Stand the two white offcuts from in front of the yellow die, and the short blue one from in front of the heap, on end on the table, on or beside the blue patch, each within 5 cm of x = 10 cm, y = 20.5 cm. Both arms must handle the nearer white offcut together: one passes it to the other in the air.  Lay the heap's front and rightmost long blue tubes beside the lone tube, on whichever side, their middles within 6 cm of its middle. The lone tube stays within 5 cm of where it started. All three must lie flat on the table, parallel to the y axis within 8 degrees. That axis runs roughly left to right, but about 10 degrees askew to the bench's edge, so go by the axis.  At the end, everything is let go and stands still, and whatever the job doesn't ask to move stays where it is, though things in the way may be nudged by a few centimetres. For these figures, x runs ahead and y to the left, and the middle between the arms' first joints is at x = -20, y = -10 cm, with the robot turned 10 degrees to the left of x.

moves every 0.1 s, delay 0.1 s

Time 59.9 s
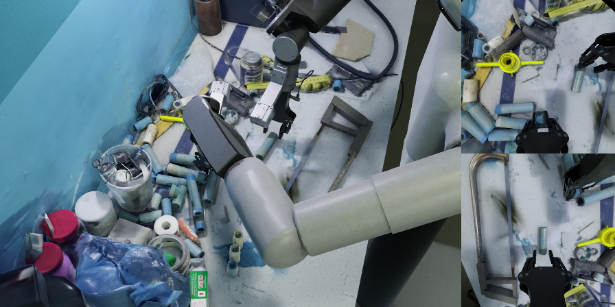C554 R530763459492598484412500548033e590671521 L493769434504598521599500483024e525685349

R512480524498503503500 L521476512500501500490
R511482525498503502500 L528479515500503500490
R508484521497503502500 L530485516501504500490
R505486519496504503500 L533491518501505500490
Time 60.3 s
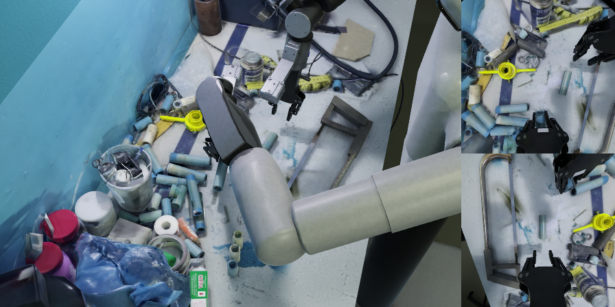C554 R534755467488598481414499551033e601666527 L501760437503598520598500482024e524683348

R505487518496505504500 L535495518501505500490
R503491513498504503500 L526498513501504499490
R501496505e506493502 L512499506
Re499494500
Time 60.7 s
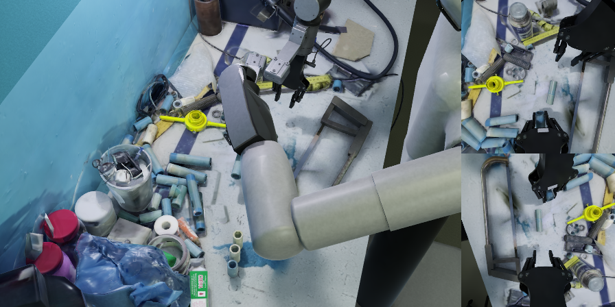C554 R536751473484596478416498555033e610664530 L511758443505598521597501476024e524684351

hold
hold
hold
hold
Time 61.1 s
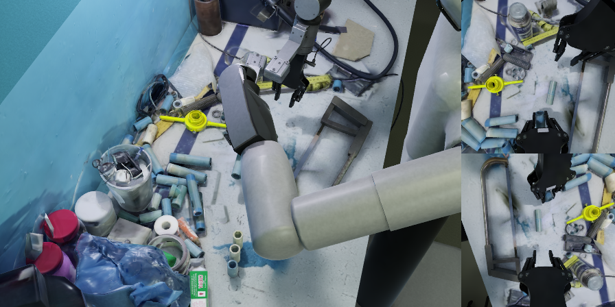C554 R536751473483596478417498555033e610662531 L512758443505598521597500476024e524684351

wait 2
R504493507
R508485515
R509479525
R508477528
R505480529499501501500
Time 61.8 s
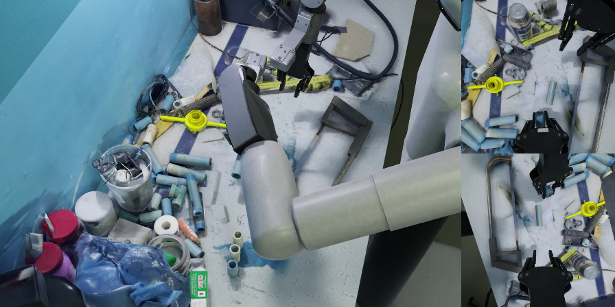C554 R539746478484596478416499554033e616659532 L512758443505598521597500476024e524684351

R502483528497501502500
R500488527496501503500 L510500504500501500490
R498491525495501504500 L519500509500503500490e499499508
R498494521493501505500 L530500514500506500490e499499512
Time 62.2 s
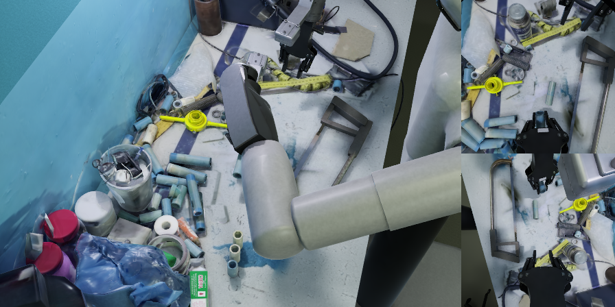C554 R540740488482594473416499554033e626658532 L514758444506598521597500476024e524684351

R498496519492502505500 L532500515499507501490
R500499514494502503500 L527500513500506501490
R500500512493501503500 L527502513500508501490
R499499512491500505500 L529504512499510500490
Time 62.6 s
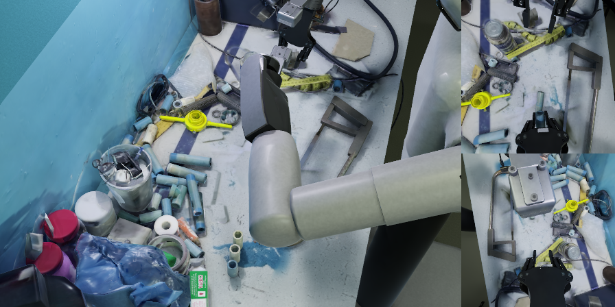C554 R539738493475590464416499554033e632658532 L525758450507598520595500467024e524685357

R500500515490502505500 L530506513500511500490
R501501514491502504500 L525507512500510501490
R501501512493501503500 L520511509500507501490e500498514
R501501510494501503500 L516513508500505500490e501500512
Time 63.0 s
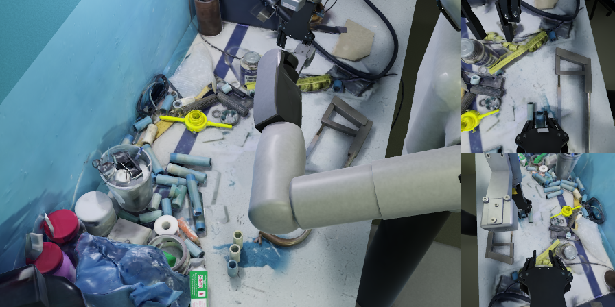C554 R538737496469583453416499554033e636659532 L535760454509598519590500456024e525685362

R501501507497501501500 L505509503
R502502507499501500500 L502509502
R500500506499500500500 L502512501
R500501505 L502511500
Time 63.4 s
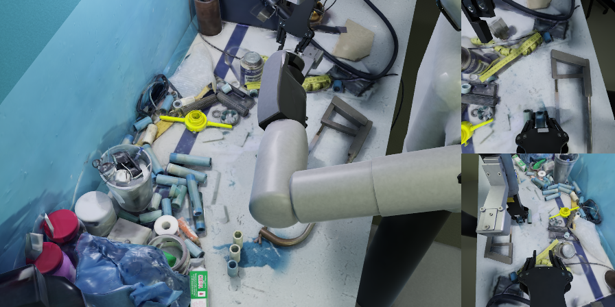C554 R538737499467579449416500554033e637659532 L539764456510598519588500452024e525686365

R500501503 L501510499
L499509500
L500509499e499498503
L499506500e498495503
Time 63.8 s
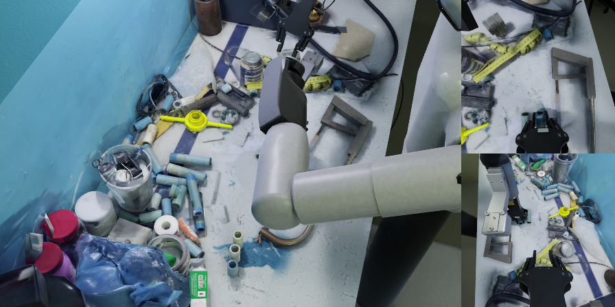C554 R538737500467579449416500555033e636659532 L540768457511598519588499452024e526688365

L498506499
L497506500
L499507499
L499505499
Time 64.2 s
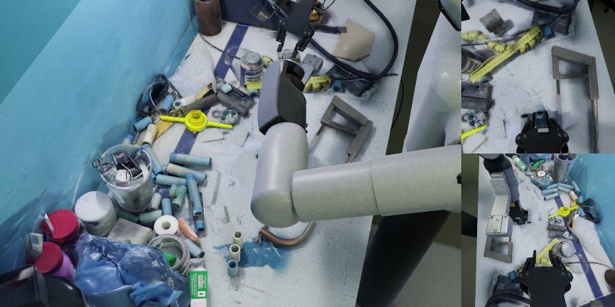C554 R538737500467579449416500555033e636659532 L540770456511598519588500452024e526687366

L500502500
hold
hold
hold
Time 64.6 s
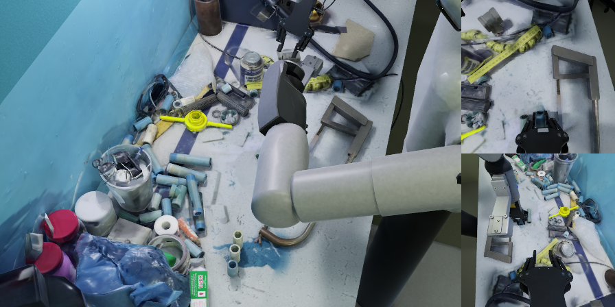C554 R538737500467579449416500555033e636659532 L540771457511598519588499452024e526687366

hold
L499501499500500501514
L499500499500500501511
L501500499500500500508
hold
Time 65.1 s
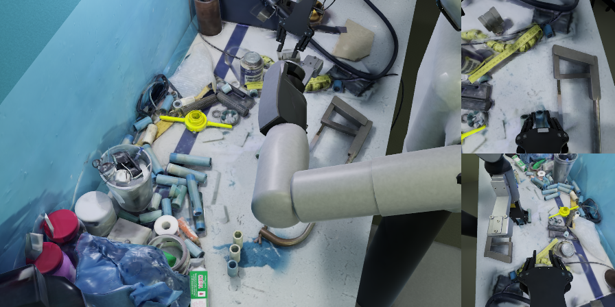C554 R538737500467579449416500555033e636659532 L540771457510598519588500452034e526687366

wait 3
L499489500
L499477500
L495473501500496500500
L491477499501492501500
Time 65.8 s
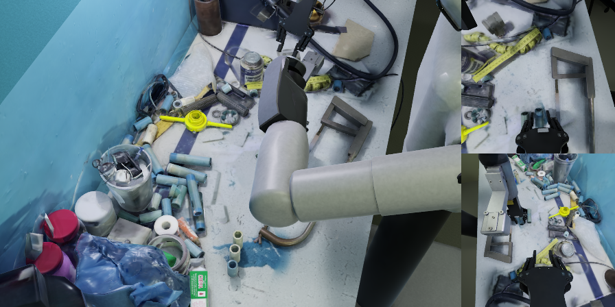C554 R538737500467579449416500555033e636659532 L540767456510598518588500453034e525686365

L486483497502487501500
L485486496502482500500e493483491
L483489494501480500500e489470494
L476489492501479503500e490472493
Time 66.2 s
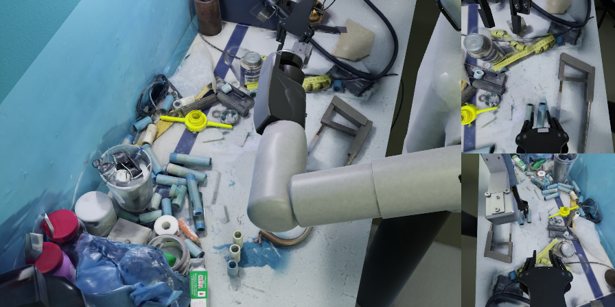C554 R538737500467579449416500555033e636659532 L536760455507597522595500468034e524684362

L472490491501477503500e494485489
L473492491501478502500
L476494493501480502500
L482496494502480500500e501504491
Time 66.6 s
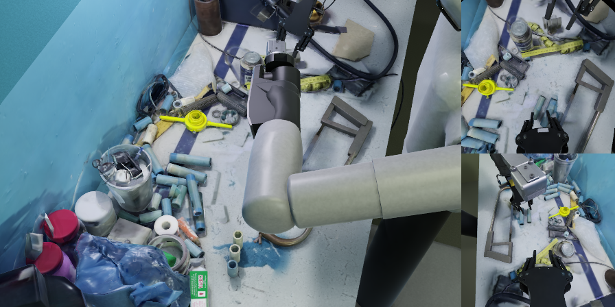C554 R538737500467579449416500555033e636659532 L527757452498597524600503498034e522679358

L482496494502480500500e498495493
L478496492501480502500
L478496493501480502500
L479497493502481501500e497489496
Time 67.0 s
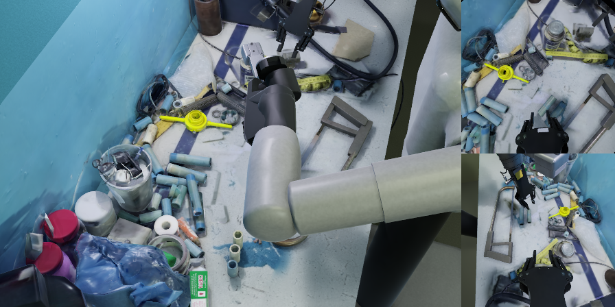C554 R538737500467579449416500555033e636659532 L518755449489597524595504530034e522679355

L479497494502481501500e497489497
L475497492501480502500
L478498493501480501500
L478499493502480501500
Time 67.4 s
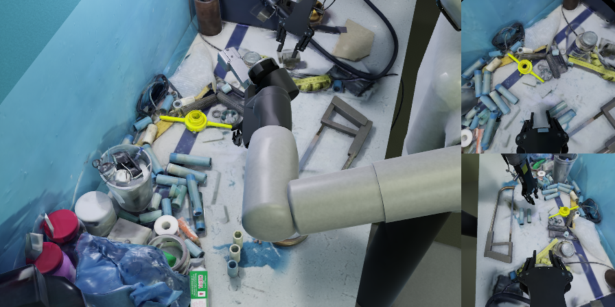C554 R538737500467579449416500555033e636659532 L510754446481596522583504555034e522677354

L479500493502480501500
L479500493501479500500
L479501494501479500500
L480501495502480501500
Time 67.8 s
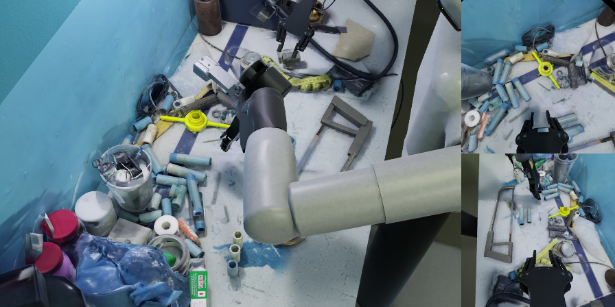C554 R538737500467579449416500555033e636659532 L503754443475595518566504575034e522678354

L481503495502481501500
L482505495502481500500
L490504498501488500500
L492505498501488500500
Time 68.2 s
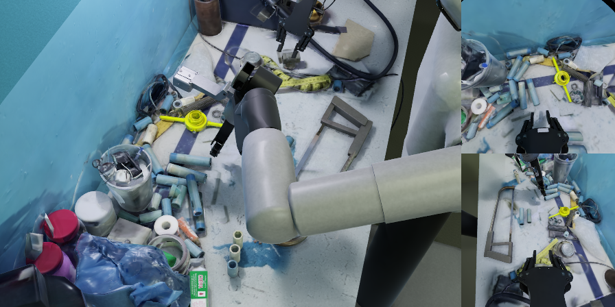C554 R538737500467579449416500555033e636659532 L494755441469594512541502591034e523680356

L491507499502486500500
L492507499501488500500
L496507500500491500500
L498507501501492500500
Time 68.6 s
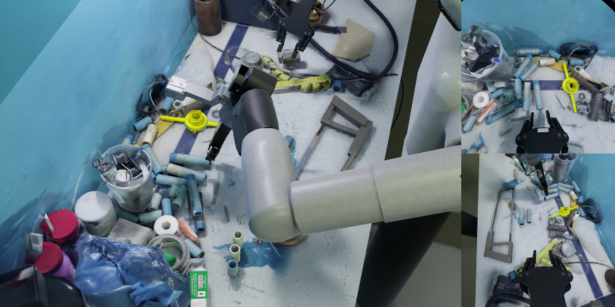C554 R538737500467579449416500555033e636659532 L491757440467594508527501596034e523682357

L498508501501492500500
L498505501500494500500
L499505502
L499506502
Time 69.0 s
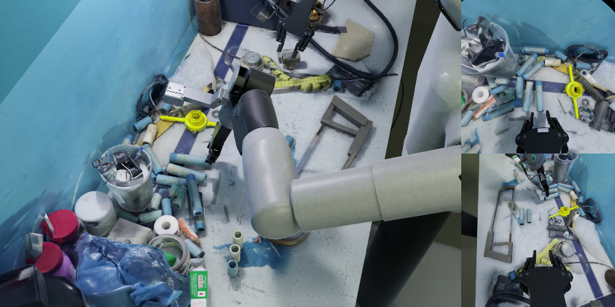C554 R538737500467579449416500555033e636659532 L490760440466594505517501599034e524684360

L499507501
L499504501
L499502501
hold
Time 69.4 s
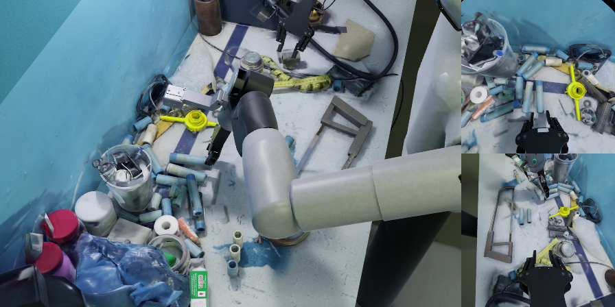C554 R538737500467579449416500555033e636659532 L489762440466594505516501599034e524685360

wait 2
L499507502
L497513502501499500500
L498512500
L498510500
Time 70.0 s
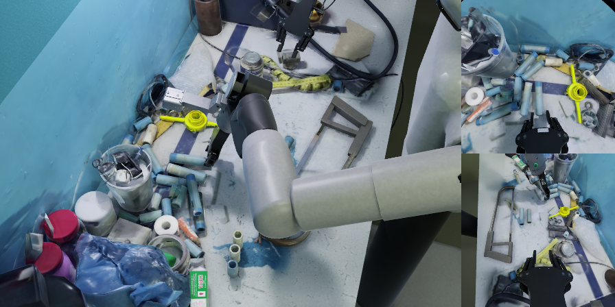C554 R538737500467579449416500555033e636659532 L489764440466594505516500599034e525686361

L498508501
L498509501
L499506500
L499506500
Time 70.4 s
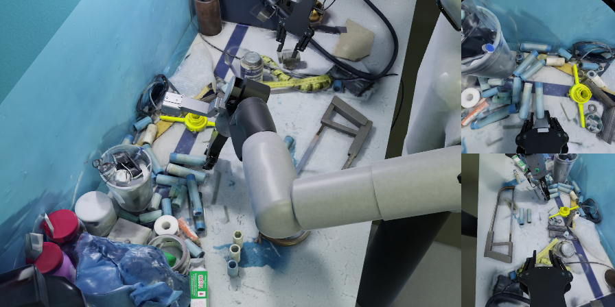C554 R538737500467579449416500555033e636659532 L488768440466594505515500599034e525687362

L498507501
L498508500
L500505500
hold
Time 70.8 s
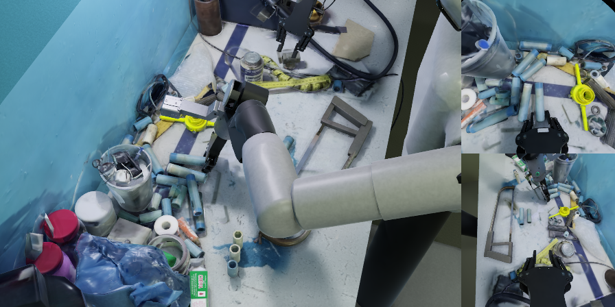C554 R538737500467579449416500555033e636659532 L487770440466594505515500599034e526688363

hold
hold
hold
L500500500500500500479
L500500500500500500479
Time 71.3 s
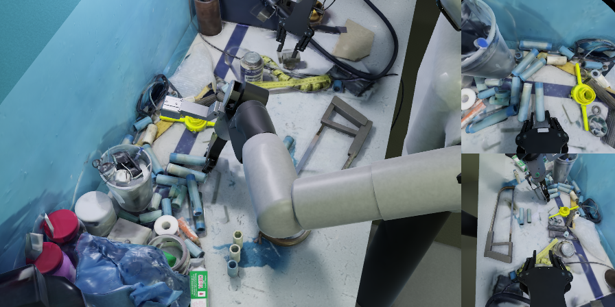C554 R538737500467579449416500555033e636659532 L487771440466594505515500599031e526688363

L500500500500500500486
L500500500500500500490
L500500500500500500490
L500500500500500500490
L500488500
L500476500
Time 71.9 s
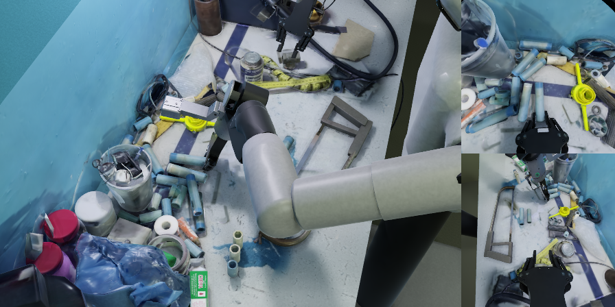C554 R538737500467579449416500555033e636659532 L488770440467594505515500599024e526688362

L499475502500504501490
L499483502500508501490
L502489501500514500490
L503489501500518500490
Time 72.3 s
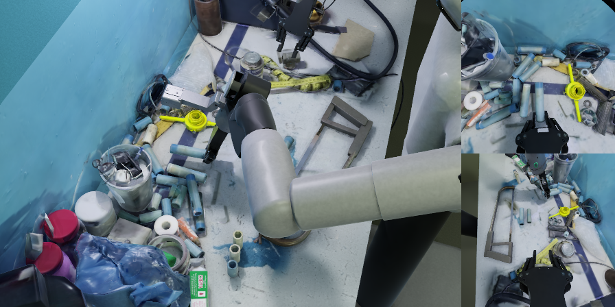C554 R538737500467579449416500555033e636659532 L489764441467594508523500597024e524685360

L504489500500520501490
L505490501500520501490
L506492501500520500490
L507493502500520500490
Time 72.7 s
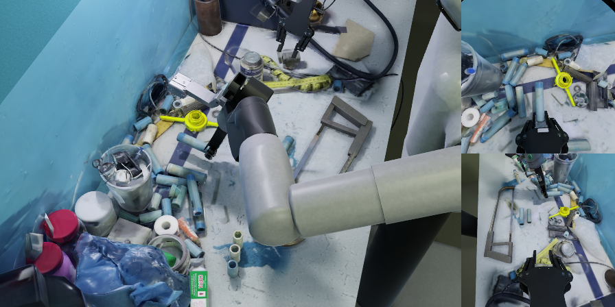C554 R538737500467579449416500555033e636659532 L491761442470594516547500588024e523682355

L507494501500520501490e500497487
L508494501500520501490e500498488
L509496502501520499490
L509497502500520500490
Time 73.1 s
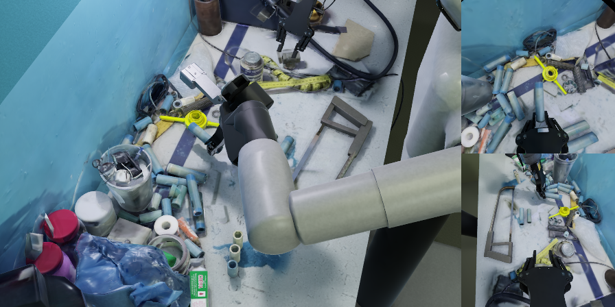C554 R538737500467579449416500555033e636659532 L495759444477594525573500568024e522679351

L507497501500520501490
L509497502500520500490
L509498501500519500490
L508498502500520500490
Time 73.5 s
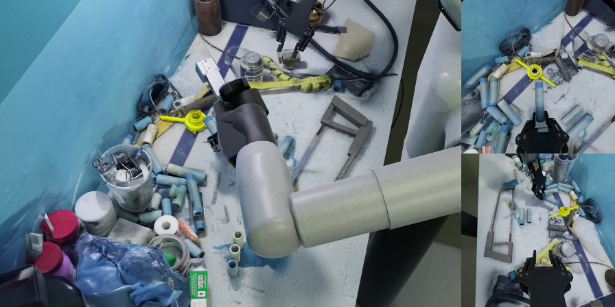C554 R538737500467579449416500555033e636659532 L499758445485594531590500544024e522676348

L509499501499520500490
L506498501499519501490e495475504
L507499502500520501490e495474506
L505499502500520502490
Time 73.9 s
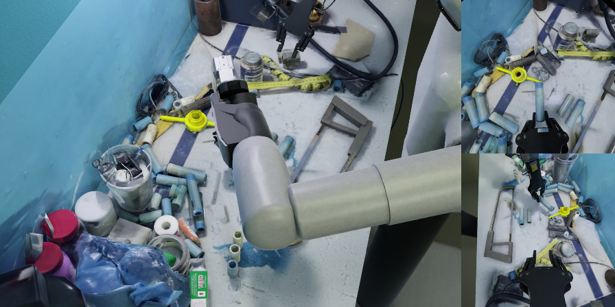C554 R538737500467579449416500555033e636659532 L504758446496594534599499515024e520670349

L506500501499519501490
L507501502499520501490
L506501502500520501490
L506502502500520501490
